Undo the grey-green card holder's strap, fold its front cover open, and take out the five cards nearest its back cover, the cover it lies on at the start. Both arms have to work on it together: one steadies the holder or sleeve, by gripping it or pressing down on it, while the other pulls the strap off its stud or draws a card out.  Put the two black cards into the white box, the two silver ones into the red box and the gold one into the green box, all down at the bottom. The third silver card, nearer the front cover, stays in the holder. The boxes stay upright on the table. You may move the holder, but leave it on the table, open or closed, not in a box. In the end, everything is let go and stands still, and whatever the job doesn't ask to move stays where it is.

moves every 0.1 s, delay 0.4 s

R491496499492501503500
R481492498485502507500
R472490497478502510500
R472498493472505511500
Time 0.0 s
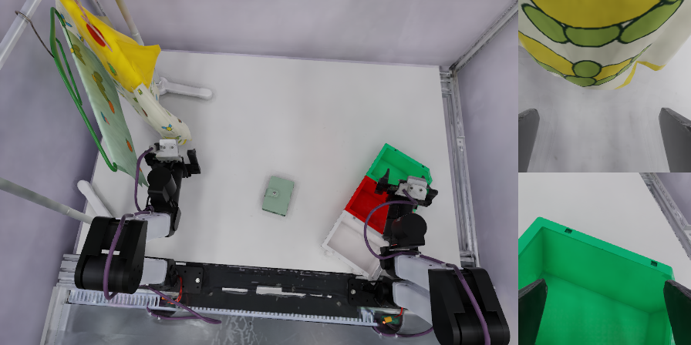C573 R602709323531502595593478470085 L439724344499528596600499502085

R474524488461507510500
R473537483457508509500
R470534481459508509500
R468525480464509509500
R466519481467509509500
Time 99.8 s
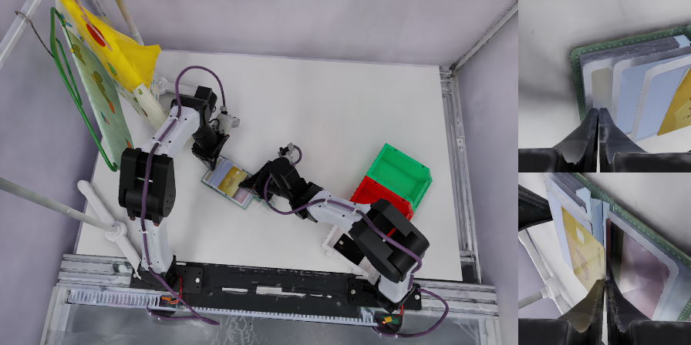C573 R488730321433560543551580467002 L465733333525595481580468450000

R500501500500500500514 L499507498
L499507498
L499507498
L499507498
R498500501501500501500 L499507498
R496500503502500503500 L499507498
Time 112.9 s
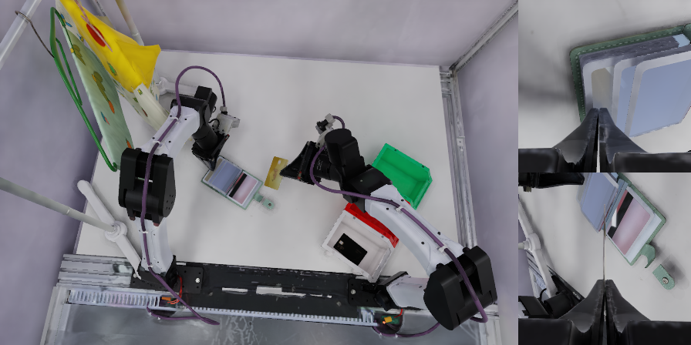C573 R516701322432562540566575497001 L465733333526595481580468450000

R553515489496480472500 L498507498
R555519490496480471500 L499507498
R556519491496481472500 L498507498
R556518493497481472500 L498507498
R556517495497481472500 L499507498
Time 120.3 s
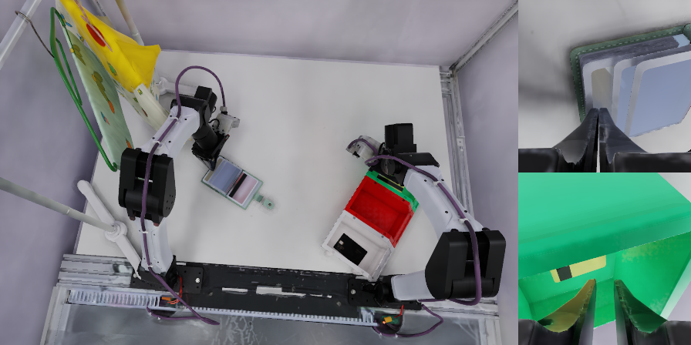C573 R601724328522592532549461578013 L465733333526595481580468450000

L499507498
L499507498
L498507498
L498507498
L498507498
L498507498
L498507498
R500486498 L498507498
R499473497 L498507498
R498451498499501500500 L499507498
R497429503502501501500 L498507498
R485432502502506507500 L498507498
R473446494500512514500 L498507498
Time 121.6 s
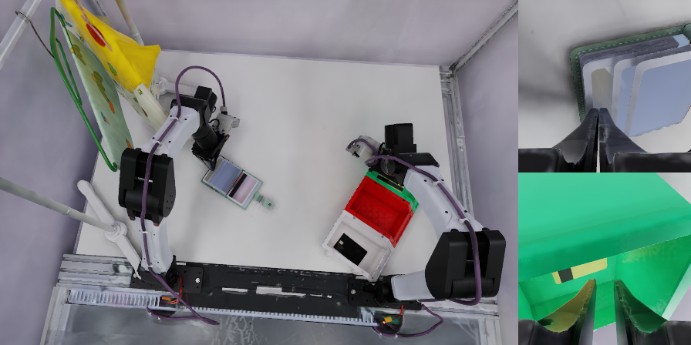C573 R601725328521593531549463579013 L465733333526595481580468450000

R462471484495516519500 L499507498
R454488481493518522500 L498507498
R450499482492519523500 L498507498
R450503484492520524500 L498507498
R450500487493520524500 L498507498
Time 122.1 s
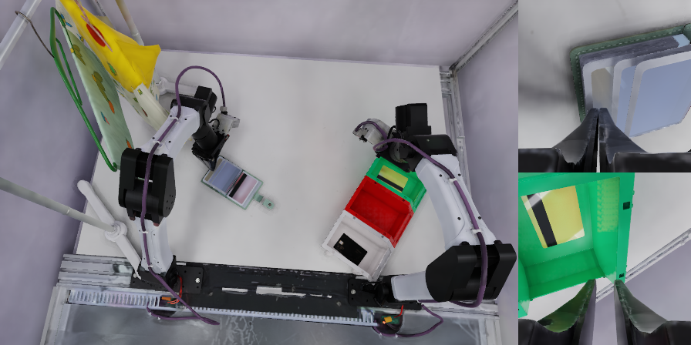C573 R598706331517593532555464575013 L465733333526595481580468450000

R449497490495521525500 L498507498
R448495493496521525500 L498507498
R447495493495520525500 L498507498
R446496494495520525500 L499507498
R446496495495520525500 L498507498
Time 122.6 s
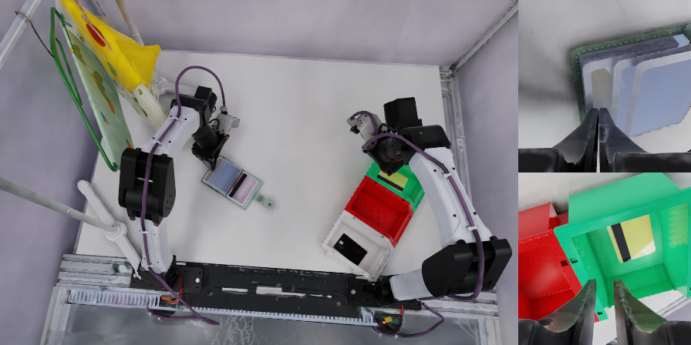C573 R583706326499598522576487564013 L465733333526595481580468450000

R445496496496520526500 L498507498
R446498496496520526500 L498507498
R446497496496520526500 L498507498
R445492498498520526500 L498507498
R444487500500520527500 L499507498
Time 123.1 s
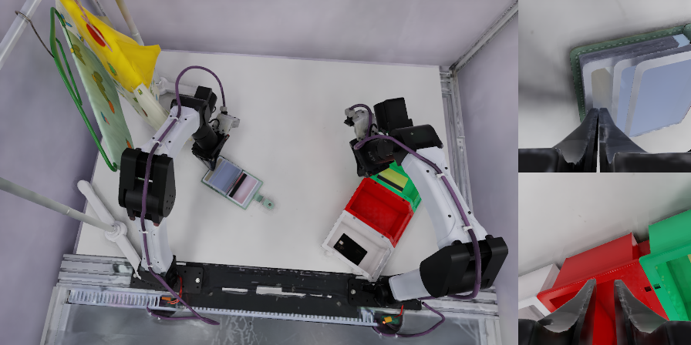C573 R567706323478596518589512545013 L465733333526595481580468450000

R444483501501521527500 L498507498
R445481502501521528500 L498507498
R445481504501520528500 L498507498
R443482504501520528500 L498507498
R442482505502520528500 L498507498
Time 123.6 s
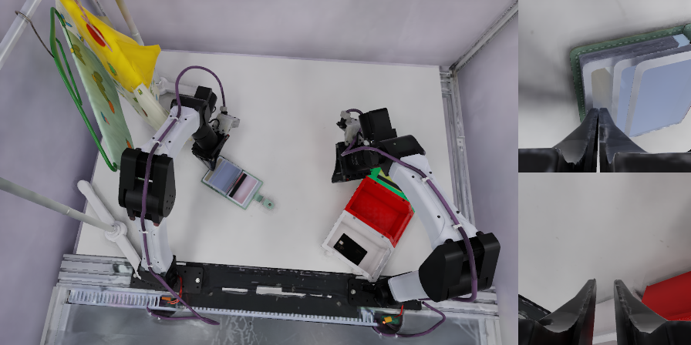C573 R552711320461591516591535523013 L465733333526595481580468450000

R440483507502519527500 L498507498
R440483509503519527500 L498507498
R450480513504516523500 L499507498
R452483513505514521500 L498507498
R452485515505514520500 L498507498
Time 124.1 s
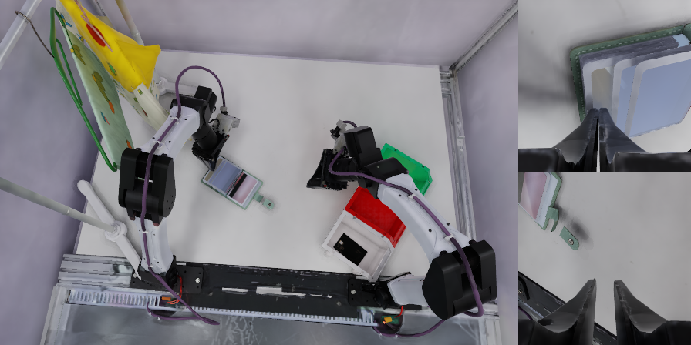C573 R536713317445580523582557499013 L465733333526595481580468450000

R449492514505514519500 L498507498
R461494513504511515500 L498507498
R462499514503511513500 L498507498
R461498516504512513500 L499507498
R454502514504512514500 L499507498
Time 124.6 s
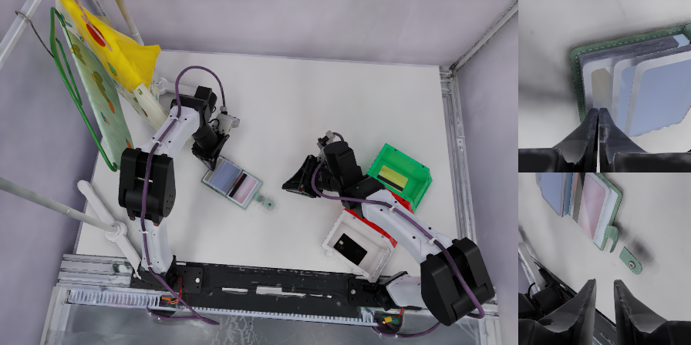C573 R517715315433567532565574484013 L465733333526595481580468450000

R462500510503509512500 L498507498
R466499513504509511500 L498507498
R469494516505510511500 L498507498
R468495515505509511500 L498507498
R468495512505507510500 L498507498
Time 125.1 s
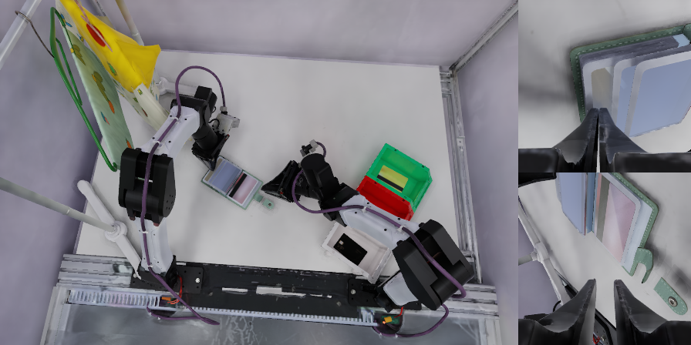C573 R505721315430561537556579477013 L465733333526595481580468450000

R473490513505507510500 L498507498
R477485517506506509500 L498507498
R479482518507505508500 L498507498
R480483518507503508500 L498507498
R481485516507502507500 L499507498
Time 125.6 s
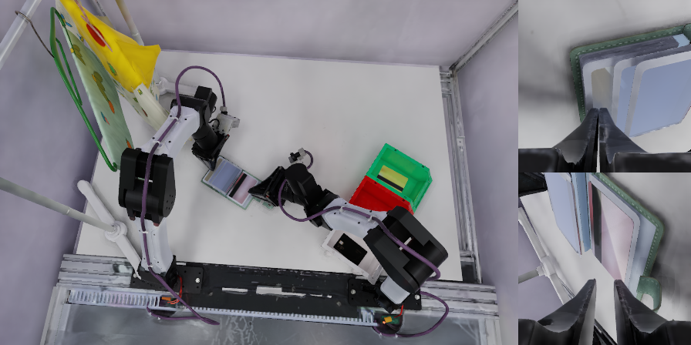C573 R495729315429558541549582470013 L465733333526595481580468450000

R481487514506502506500 L498507498
R482487514506502506500 L498507498
R482485513506502506500 L498507498
R484483512506502505500 L498507498
R487483510505502505500 L498507498
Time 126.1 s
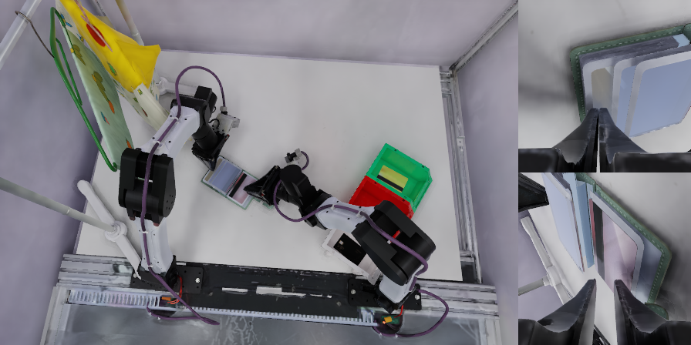C573 R492731318429556543546583469013 L465733333526595481580468450000

R488483509505501504500 L498507498
R489484509505501504500 L498507498
R489484509505501504500 L499507498
R490486507504501504500 L498507498
R493491504503501503500 L498507498
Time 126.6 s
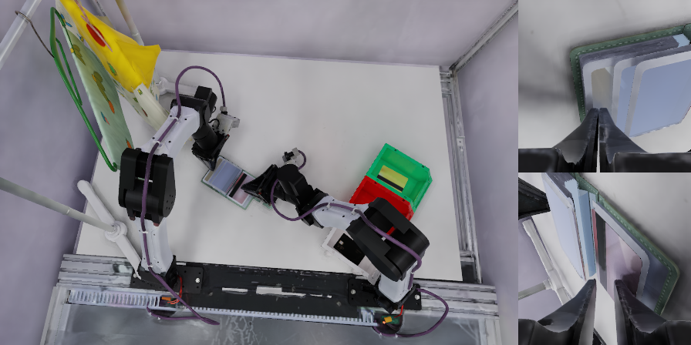C573 R490732319429554544545584470013 L465733333526595481580468450000

R497495502 L498507498
R499498502 L498507498
L498507498
L499507498
L499507498
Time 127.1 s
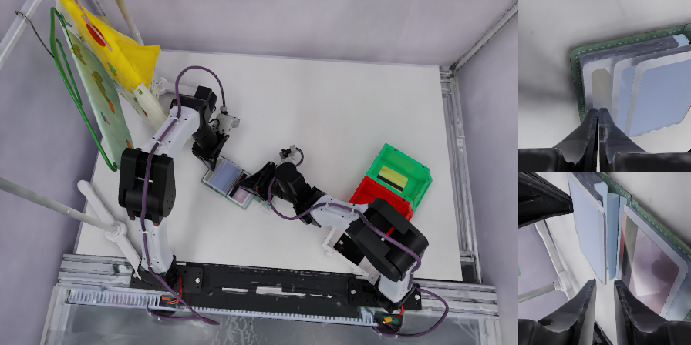C573 R488728321427550546542586473013 L465733333526595481580468450000

L499507498
R498502502 L498507498
R496503503 L498507498
R494505504 L498507498
R495505503 L499507498
R494505503 L498507498
R494504503 L498507498
R494503502 L498507498
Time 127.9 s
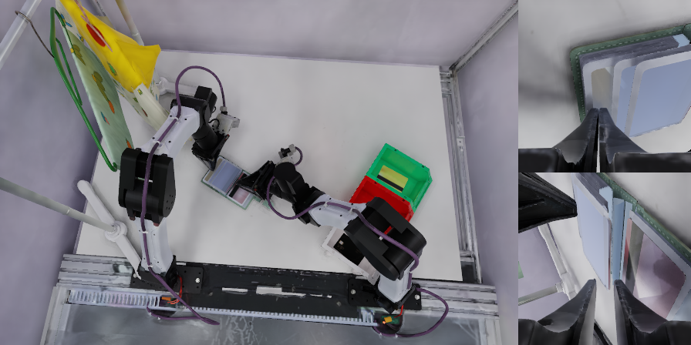C573 R487729322427550547542587473013 L465733333526595481580468450000

R496502500 L498507498
R498501499 L498507498
L498507498
L498507498
L498507498
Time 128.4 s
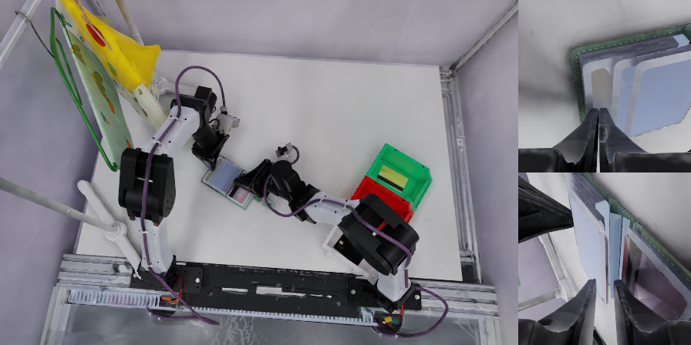C573 R485730323427550547542587473013 L465733333526595481580468450000

L498507498
L498507498
L498507498
L498507498
L498507498
L499507498
L498507498
L498507498
R498501501 L498507498
R496502502 L498507498
R495503503 L498507498
R494504503 L498507498
R497503502 L498507498
R498502501 L498507498
R500500500500500500495 L498507498
R500500500500500500495 L498507498
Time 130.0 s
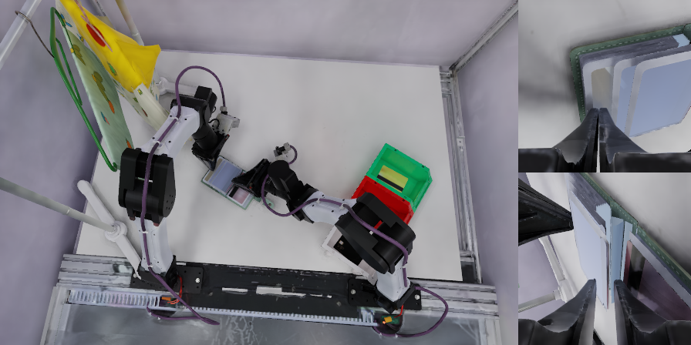C573 R483731324427550547542587473013 L465733333526595481580468450000

R500499500500500500494 L498507498
R500499500500500500495 L498507498
R500499500500500500495 L498507498
L498507498
L498507498
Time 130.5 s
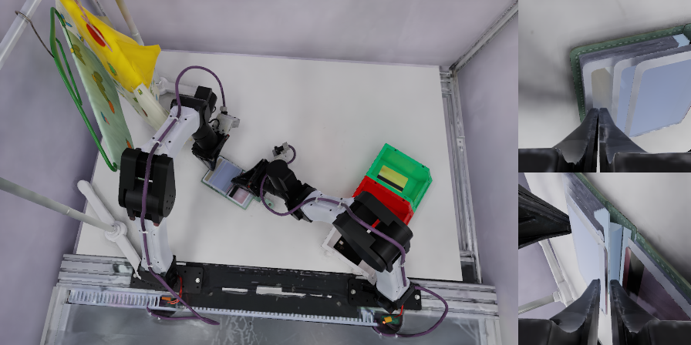C573 R483732324427550547542587473007 L465733333526595481580468450000

L498507498
R500499500500500500505 L498507498
L498507498
L498507498
L498507498
L498507498
L499507498
L498507498
L498507498
L498507498
L498507498
L498507498
L498507498
L498507498
R502500498 L498507498
R505500497 L498507498
R507501495 L499507498
R510501494 L499507498
R512502492 L498507498
R514502491 L498507498
R515502491 L498507498
R515502491 L498507498
R513502493 L498507498
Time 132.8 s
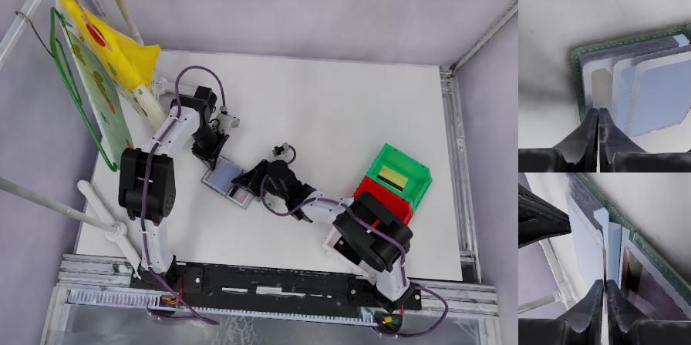C573 R483732324427550547542587473003 L465733333526595481580468450000

R511502494 L498507498
R509502495 L498507498
R509502495 L498507498
R509502495 L498507498
R509502495 L498507498
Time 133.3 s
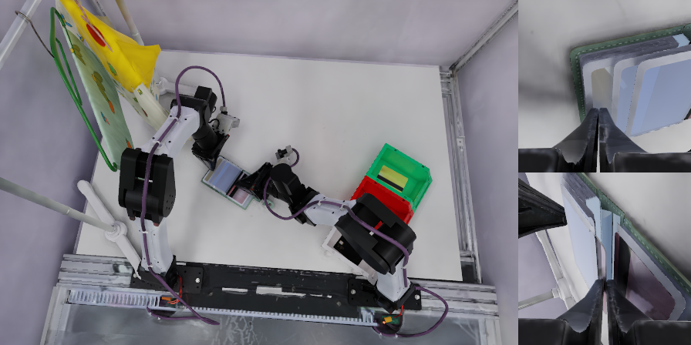C573 R485732322427549548541587473003 L465733333526595481580468450000

R507502496 L498507498
R505503497 L498507498
R503503498 L498507498
R502503499 L498507498
R501502499 L498507498
R501502499 L498507498
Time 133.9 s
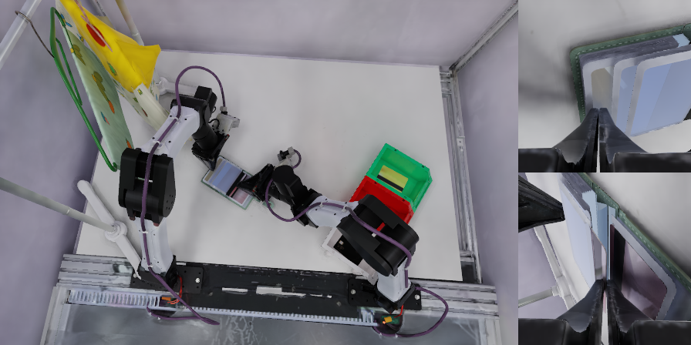C573 R486732321427549548541587473003 L465733333526595481580468450000

R501502499 L498507498
R501502499 L498507498
R501503499 L498507498
R501502499 L498507498
R501502499 L498507498
R501502499 L498507498
R501502500 L498507498
R500502500 L498507498
R500502500500500499514 L498507498
R500502500499500499513 L498507498
R500501500500500500511 L498507498
L498507498
L498507498
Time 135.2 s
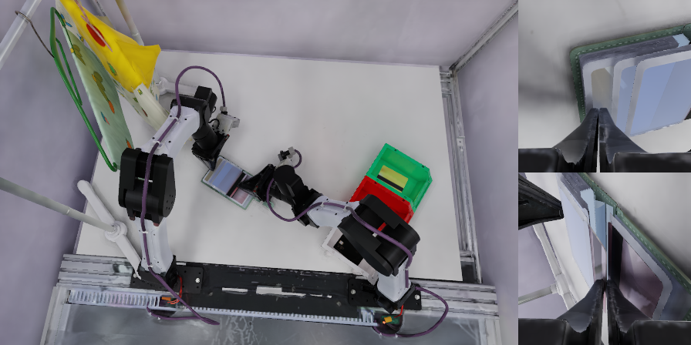C573 R487732321427549547542587473003 L465733333526595481580468450000

L498507498
R498500502499500499500 L498507498
R496498503498500498500 L498507498
R494499504498500497500 L498507498
R493500505497501497500 L498507498
R494500504 L498507498
R496500504 L498507498
R497499504 L498507498
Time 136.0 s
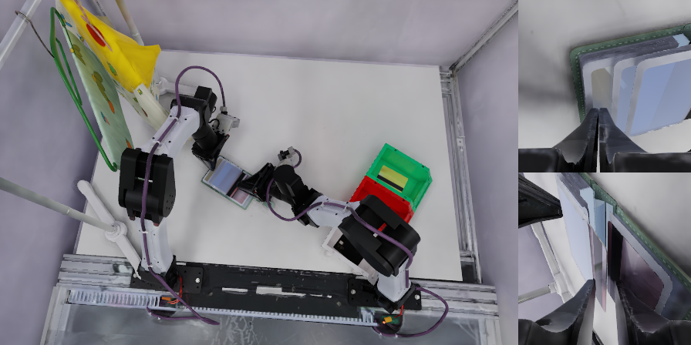C573 R486732321427550546543586473015 L465733333526595481580468450000

R497499504 L498507498
R497499504 L498507498
R498499504 L498507498
R498499504 L498507498
R499499503 L498507498
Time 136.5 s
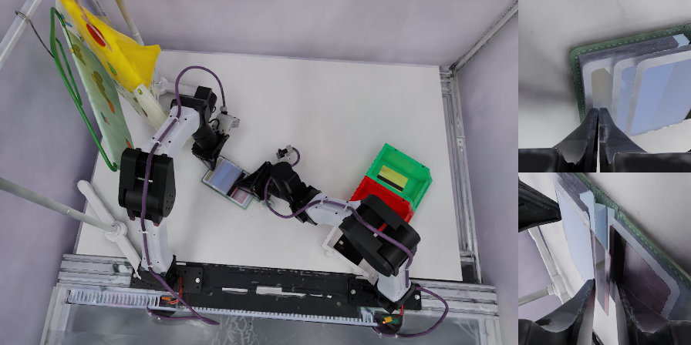C573 R486732321428553545544585472015 L465733333526595481580468450000

R499499503 L498507498
R499499502 L498507498
R498499502 L498507498
R498499501 L498507498
R498499501 L498507498
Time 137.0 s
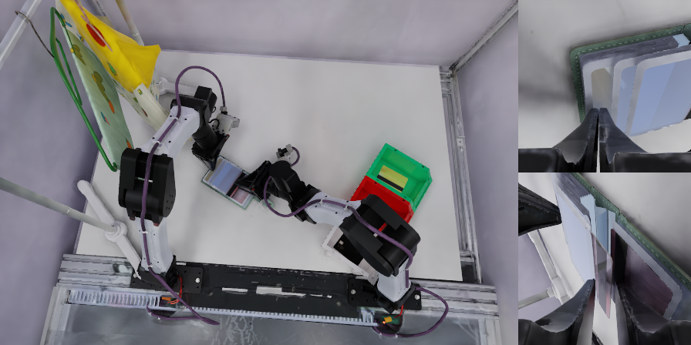C573 R486732322429554545545584471015 L465733333526595481580468450000

R498499500 L498507498
R498499500 L498507498
R498499499 L498507498
L498507498
L498507498
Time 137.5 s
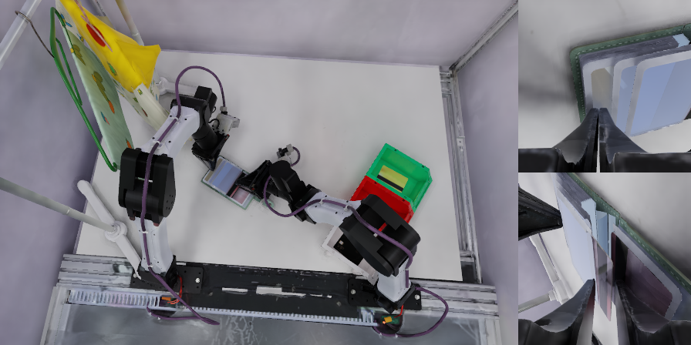C573 R486732323430554546545584470015 L465733333526595481580468450000

L498507498
L498507498
R499500499500499500495 L498507498
R499500499500499500495 L498507498
R499499499500499500493 L498507498
R499498499501499501495 L498507498
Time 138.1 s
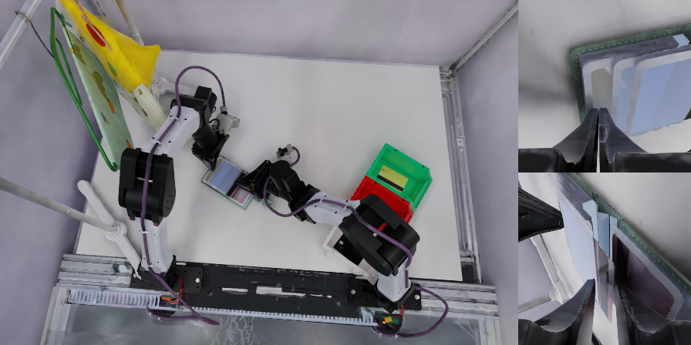C573 R486732323429553547544585470015 L465733333526595481580468450000

R499498499501499501495 L498507498
R499498499501499501495 L498507498
R500499499500499500495 L498507498
R501501498500499499495 L498507498
R501501498500500499505 L498507498
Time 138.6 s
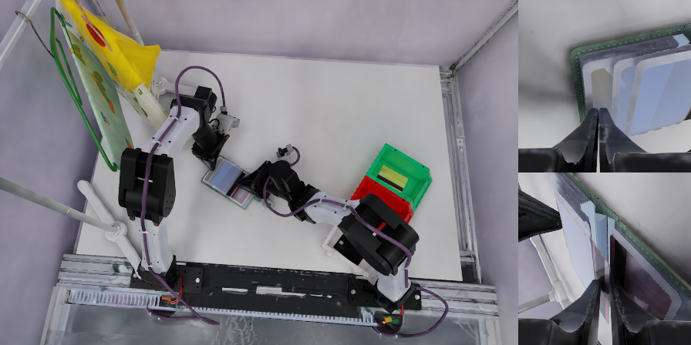C573 R486732323429553547544585470007 L465733333526595481580468450000

R501501498 L498507498
R503503497 L498507498
R505504496 L498507498
R508505494 L498507498
R511506492 L498507498
R515506490 L498507498
R518506488 L498507498
R521505486498499497500 L498507498
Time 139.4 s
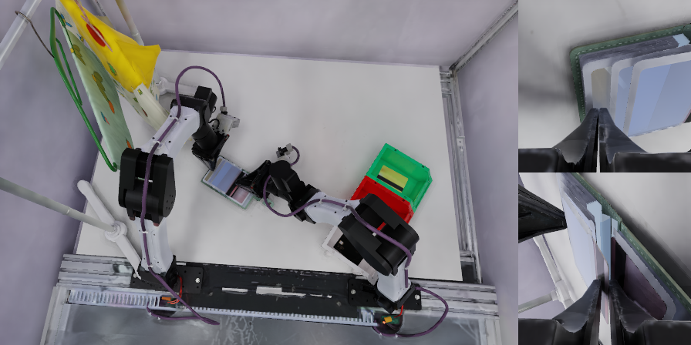C573 R485732323429552547543585471006 L465733333526595481580468450000

R524504484497499497500 L498507498
R526497484497499497500 L498507498
R527489483498499497500 L498507498
R525479484498499498500 L498507498
R525473485499499498505 L498507498
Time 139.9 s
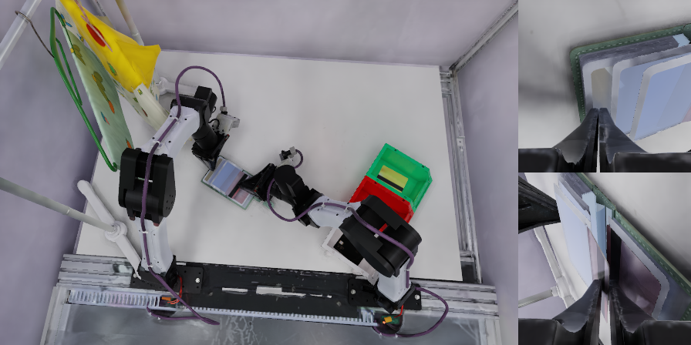C573 R487731321428550548541587473006 L465733333526595481580468450000

R520481491 L498507498
R515490496499500498505 L498507498
R510498499 L498507498
R509502499 L498507498
R508500501 L498507498
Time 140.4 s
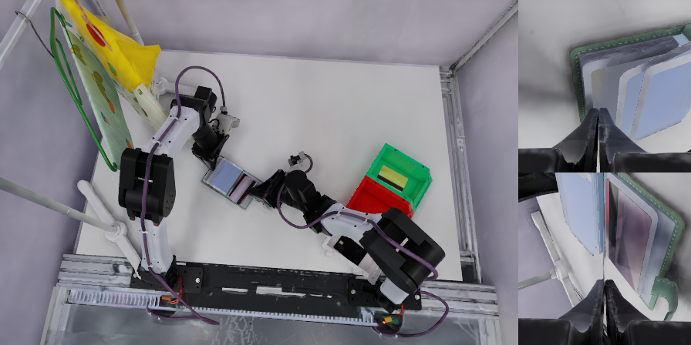C573 R494727315428551546543586472001 L465733333526595481580468450000

R508498501 L498507498
R507497501 L498507498
R504496501 L498507498
R501495501 L498507498
R499496501 L498507498
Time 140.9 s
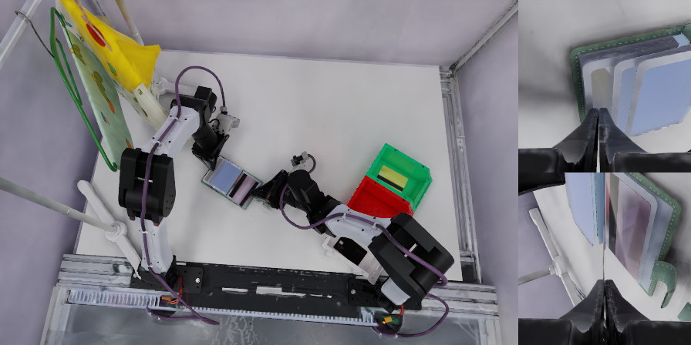C573 R496725314428553545545585472001 L465733333526595481580468450000

R500499500 L498507498
L498507498
L498507498
R510488499502495494500 L499497499
R521476497503490488500 L499486499
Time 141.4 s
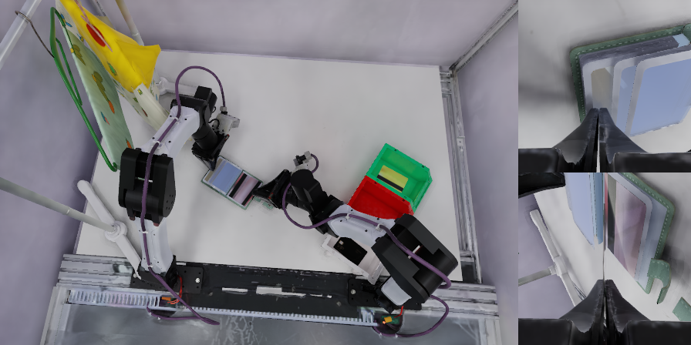C573 R498724314429553546545585471001 L465733333526595481580468450000

R530465496504486483500 L500476500
R532458497505483480500 L501466502
R532466492503481477500 L501468502
R535480485500480474500 L501474499
R529497482497484478500 L500482495
R532499481496484478500 L500483495
R534495482497483477500 L501484497
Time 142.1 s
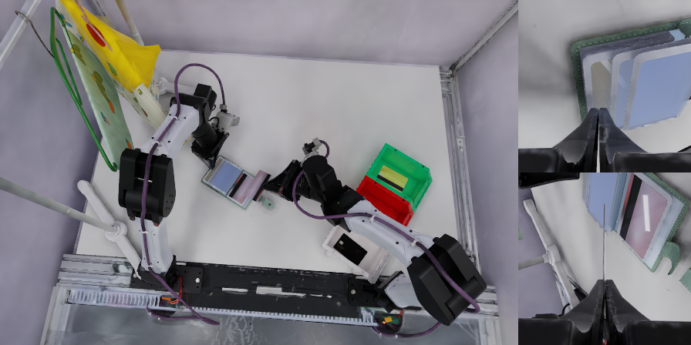C573 R506710316431558543557581483001 L465731334525595482580469449000

R538487486500481476500 L501484498
R541482489502480476500 L501485500
R544489486501480475500 L502486501
R548495484501480473500 L502489501
R549499484501480473500 L501492500
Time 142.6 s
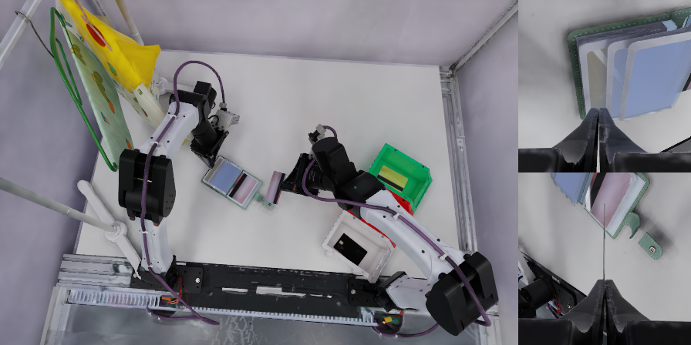C573 R516703313440573532577564497001 L464729333525595480581468450000

R551502486501480472500 L501495501
R552504488501481472500 L501499502
R553505489502481472500 L501501501
R553507490502481472500 L500502501
R553506491502481472500 L500502501
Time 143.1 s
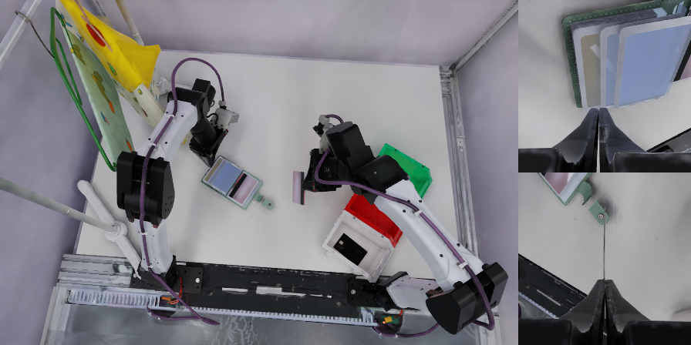C573 R528696311451583526587545518001 L464725333525595480581468450000

R553503493503481473500 L500502501
R553500494504481474500 L501502501
R554499494505481474500 L501502501
R555501493504481473500
R555505491503481472500 L500502501
